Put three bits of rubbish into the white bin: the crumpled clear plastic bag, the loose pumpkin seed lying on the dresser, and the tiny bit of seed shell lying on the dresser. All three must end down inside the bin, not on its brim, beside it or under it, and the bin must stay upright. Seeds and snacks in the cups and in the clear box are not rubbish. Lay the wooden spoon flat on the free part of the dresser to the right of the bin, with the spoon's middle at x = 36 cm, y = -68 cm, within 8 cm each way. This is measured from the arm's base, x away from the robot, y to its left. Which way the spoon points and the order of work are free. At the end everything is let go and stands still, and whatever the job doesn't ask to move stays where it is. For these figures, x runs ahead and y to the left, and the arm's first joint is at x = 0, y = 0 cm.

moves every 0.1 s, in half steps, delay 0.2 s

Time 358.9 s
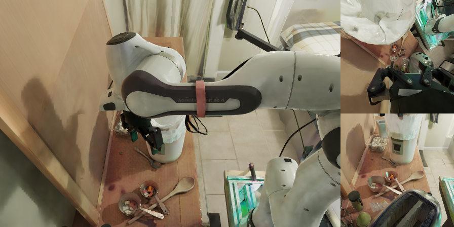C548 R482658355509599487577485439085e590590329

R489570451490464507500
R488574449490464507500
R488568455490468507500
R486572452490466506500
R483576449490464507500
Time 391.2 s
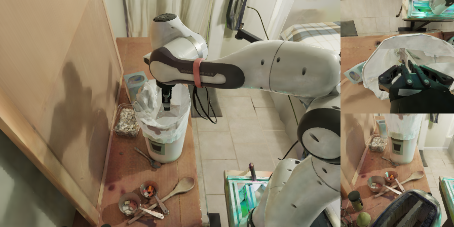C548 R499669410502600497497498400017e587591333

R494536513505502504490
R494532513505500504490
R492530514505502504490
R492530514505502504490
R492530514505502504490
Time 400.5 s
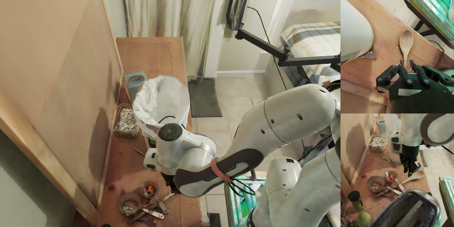C548 R502723355501600501555500417031e596591327

R504508495
R504508495
R505506495
R505504495
R504500495
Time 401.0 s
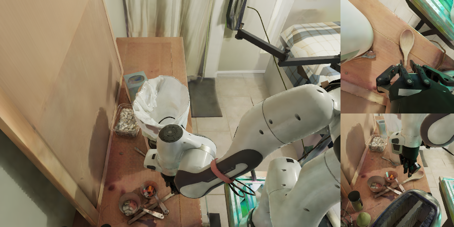C548 R502724355500600501557500418031e596591327

R501498496
R501496496
R501496498
R501496498
R501496498
R501496498
hold
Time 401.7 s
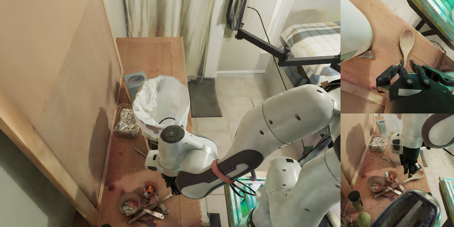C548 R503724355500600501557501418031e596591327

hold
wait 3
R501518496
R501530496
R499540496
R495544496
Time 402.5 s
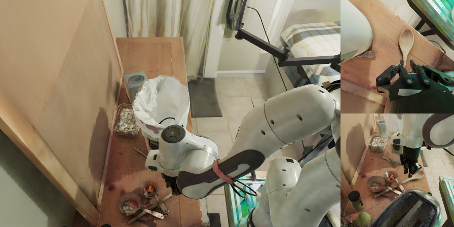C548 R503724354499600500557500418031e596591327

R492538500
R491534502
R491532504
R491530504
R491532502
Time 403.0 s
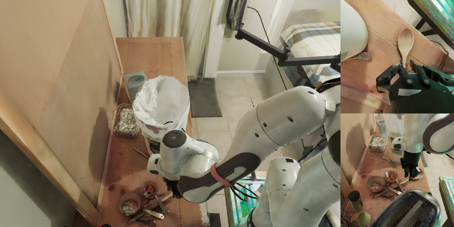C548 R504729354499600500557500418031e593590328

R491532502
R491528502
R493522502
R493516504
R493512504
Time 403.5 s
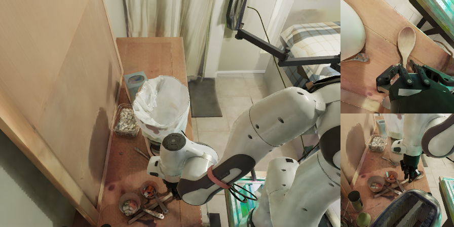C548 R504732353500600500557500418031e589590329

R493510504
R491510502
R493510502
R495508503
R495504503
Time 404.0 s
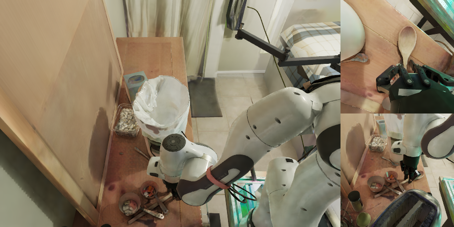C548 R503733354499600500557501418031e588590329

R495500503
R495496503
R495496503
R498496501
hold
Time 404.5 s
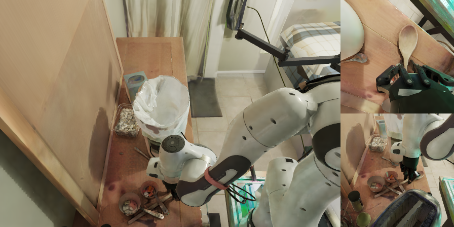C548 R503734354499600500557501418031e586590329

hold
hold
hold
R502500499499500498470
R502500499499500498470
R502500499499500498473
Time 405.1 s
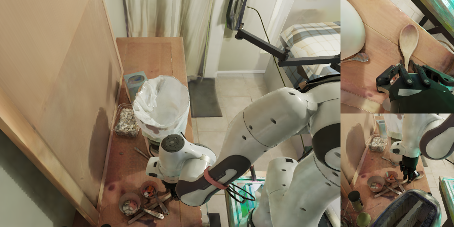C548 R502734354499600500557501418027e586590329

R502500499501500498483
R502500499501500498486
R502500501501500498486
R502500501501500498486
hold
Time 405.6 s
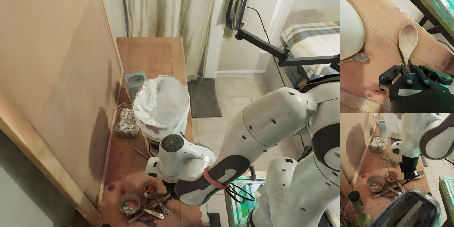C548 R502734354500600500557500418015e586590329

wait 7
R514498508
R528496518
R547496532
R567496544
R582496548
R591496547
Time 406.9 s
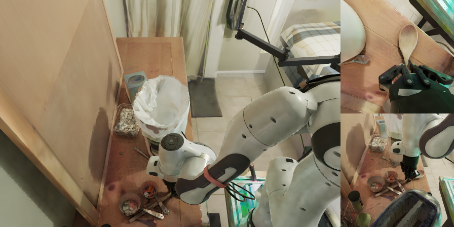C548 R505734357501600500556499417015e588590329

R594494543
R590492540
R589486538502498501490
R585482537504498499490
R579474535507498498490
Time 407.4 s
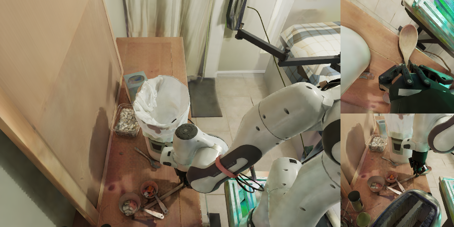C548 R519734367503600500556498417015e596591328

R577468536507498496490
R575464536508496494490
R573462535510496494490
R571448537507494498490
R571436537506492500490
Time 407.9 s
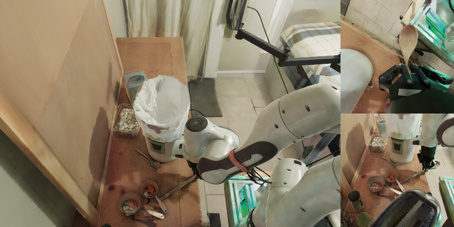C548 R532730375511599504556497417015e606592324

R578424549504482501490
R582414563504474501490
R575422573503470503490
R564432574503470503490e572536464
R554444572502472501490e551526481
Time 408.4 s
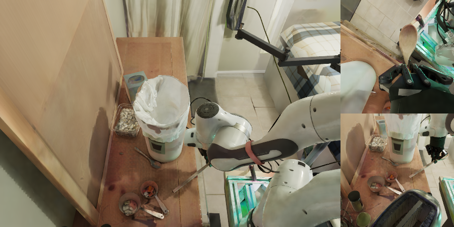C548 R546719385515599507563496422015e617596317

R543456575502476501490
R533460580500478500490
R528464585501480498490
R522470591501482498490
R518476599501486496490
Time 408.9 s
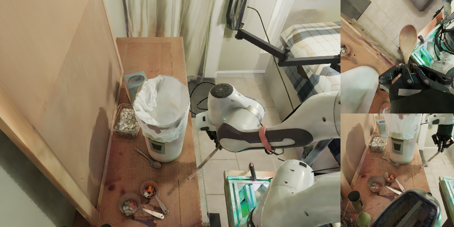C548 R555710399514599510573496431015e622598315

R513480599499488496490
R506482604499488496490
R499484608499490498490
R491486606499492498490
R484488608500492500490
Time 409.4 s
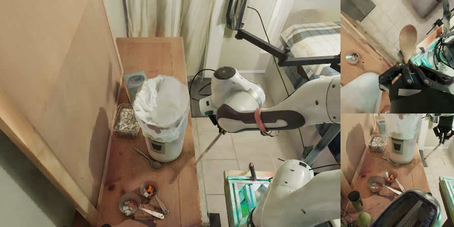C548 R559705416516598510576494436015e616595322

R478490608499494502490
R474492607499494504490
R473492609499496504490
R471494610
R472494606
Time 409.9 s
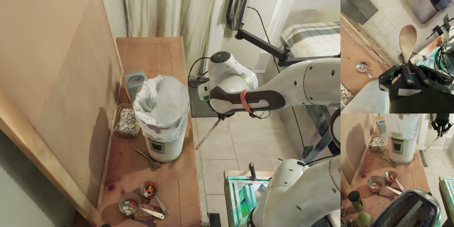C548 R559702433518598510577492437015e604592331

R474498584
R477500574501496504490
R477500566503496505490
R477498560502496507490
R478498554502496507490
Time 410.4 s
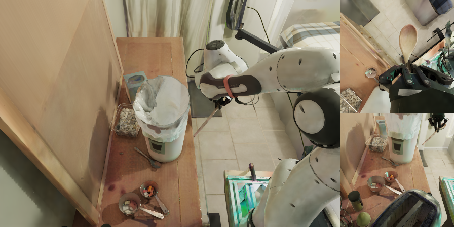C548 R557701446519598509577490437015e591592339

R480498548502498507490
R482500543504498507490
R483500539504498507490
R482500534504496507490
R482500532502496507490
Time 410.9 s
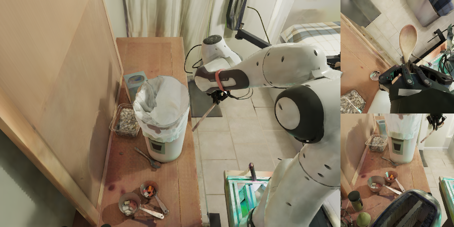C548 R556700453520598509577490437015e584592343

R485500531502498507490
R486500527502498507490
R488502521502498507490
R489502516502498507490
R488500511502498509490
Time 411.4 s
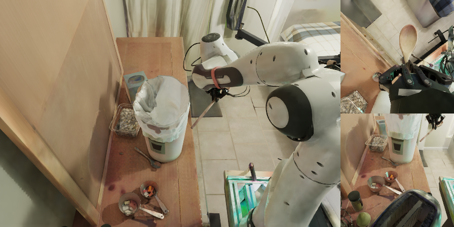C548 R555700456520598510578490438015e581593345

R489500509502498509490
R489500509502498509490
R493500510502498507490
R496500507
R496502505
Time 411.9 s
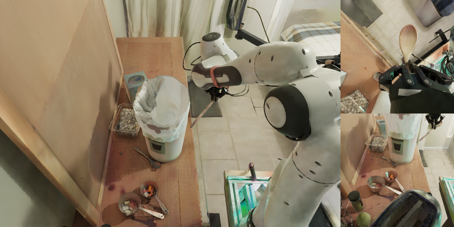C548 R554700457517598510578493438015e580593345

hold
hold
hold
hold
hold
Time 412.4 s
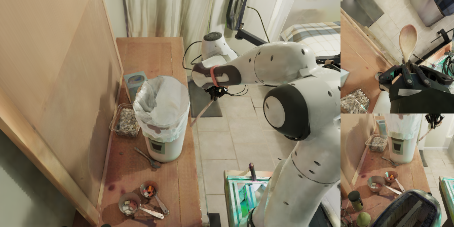C548 R554700458516598510579494438015e579594346

hold
R487500525499498502490
R473500553498496506490
R464500577498494506490
R474504570
R472512575500494500490
R465518578500492500490
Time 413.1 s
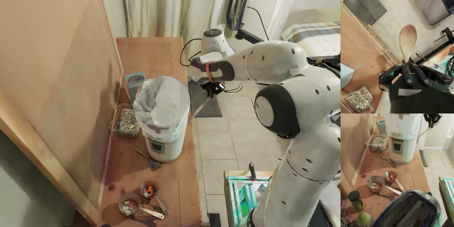C548 R549700465511599510580498440015e574596349

R457518585499492502490
R468514568500494500490
R464520567500494500490
R458524567501492502490
R448526573501492504490
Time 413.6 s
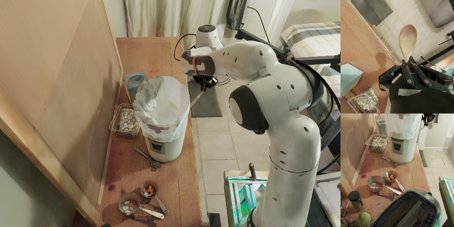C548 R542702477508599512583500444015e563602358

R461522557501494504490
R458524561500492506490
R451526563498490508490
R440528570499488512490
R455522556498490508490
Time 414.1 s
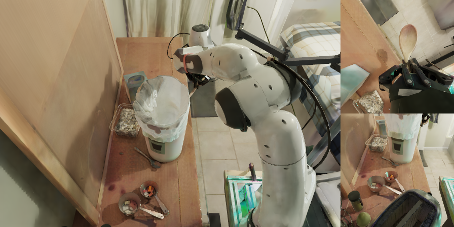C548 R533707487503599514586504449015e556609366

R453526555495488509490
R447526556494486513490
R437526561493484517490
R453520547492488512490
R451524548492488512490
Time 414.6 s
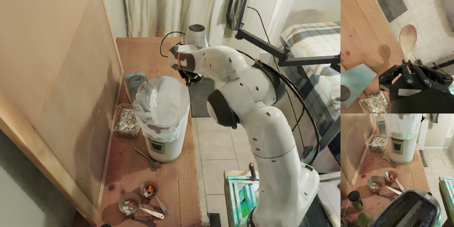C548 R523711498494599515589512456015e554618375

R446528551492486514490
R436532559491484516490
R437544561493484517490
R442550558493484517490
R450550550494486515490
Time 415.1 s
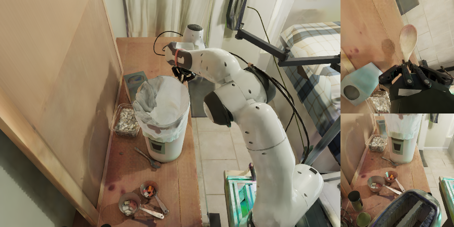C548 R513717507484598512591519464015e553630384

R464548538495490511490
R474540526496494507490
R481532515495496505490
R485524508495496505490e520540524
R488514505495498505490e521528521
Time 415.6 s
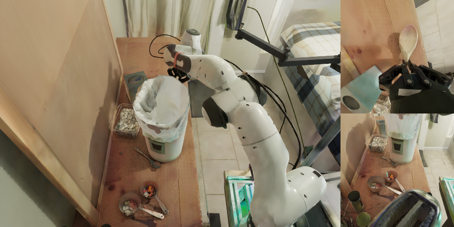C548 R507727513478597510592525469015e555643393

R499512504
R507510504
R508512502
R504514501
R504512501
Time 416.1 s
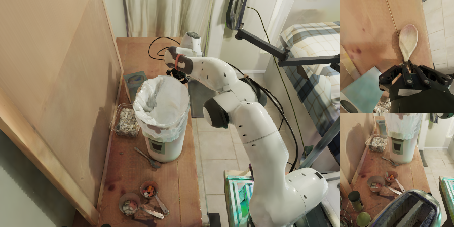C548 R505731514474596508591527469015e556647395

R503508503
R505502504
R505498505
R507498506
R507498506
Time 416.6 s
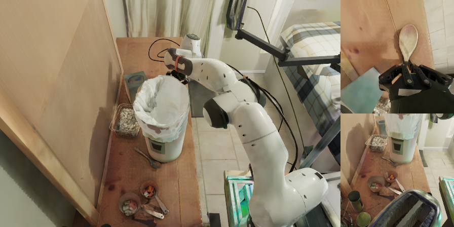C548 R505733513474596508591527469015e556648396

R505498504
hold
hold
hold
hold
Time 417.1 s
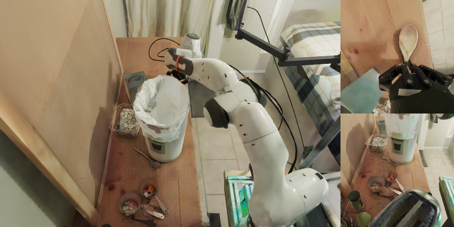C548 R506732514475597508592526470015e557649396

hold
hold
hold
hold
hold
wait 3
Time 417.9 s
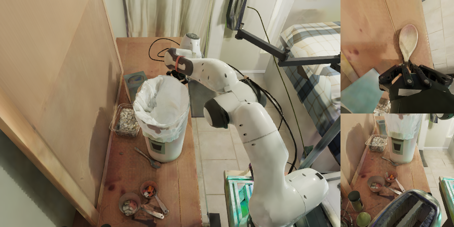C548 R506732514475597508591526469015e557649396

hold
hold
R500500500500498500514
R500500500500498500511
R502500501500498500511
hold
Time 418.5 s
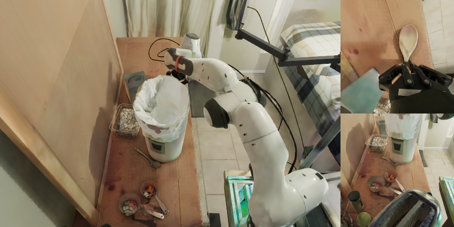C548 R506732514475597508592526469023e557649396

hold
hold
hold
hold
hold
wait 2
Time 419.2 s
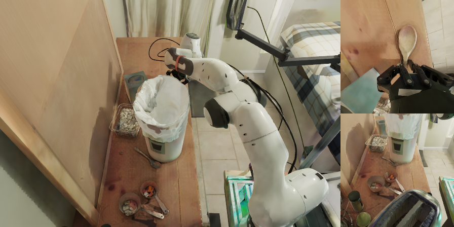C548 R506732514475597507592526469026e557649396

hold
hold
R495454488501506498500
R492410477499512496500
R480374455498524491500
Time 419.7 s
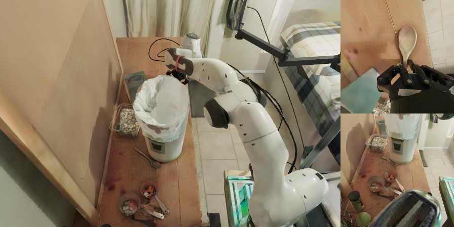C548 R506732514475597508592526470026e556647395

R467352432495534488500
R459352411494542486500
R459362397494548486500
R462372392494550486500
R465380388493552488500
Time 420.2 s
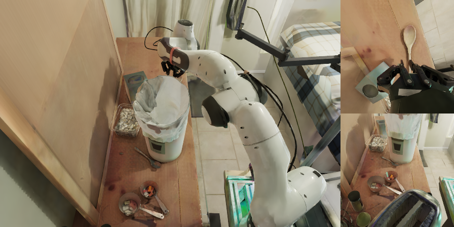C548 R498708508483598512587521455026e552637389

R468384387493552488500
R468388387494554490500
R468390385496554491500
R466392384498554491500
R465396382498552493500
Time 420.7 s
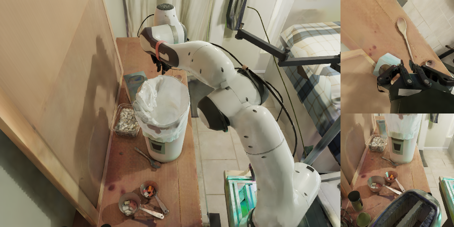C548 R488685491495599514572513432026e547624376

R463398381500552494500
R464402379499552496500
R464404379501550496500e507450440
R462410377501550498500e509454440
R461412375502550501500
